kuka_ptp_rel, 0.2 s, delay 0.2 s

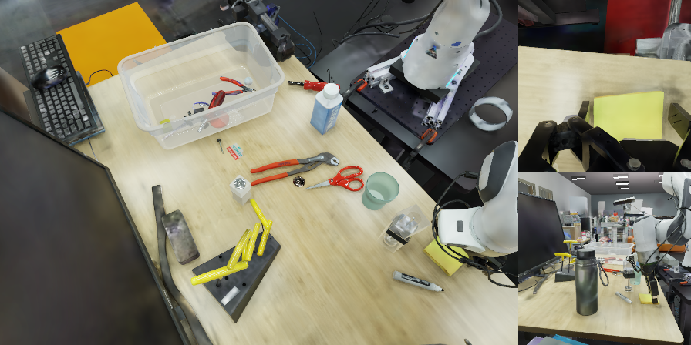R joints 45 30 -2 -128 17 151 32, 355 350 11, -19 1 -98, 10 100 -1, 88. Camera 824 214 786, -30 -36 -88, -75 66 -2

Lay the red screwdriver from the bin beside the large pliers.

PTP_REL {A1 0.48, A2 -3.99, A3 -0.89, A4 -1.60, A5 -1.24, A6 -2.38, A7 0.52}
GRIP(47.7)
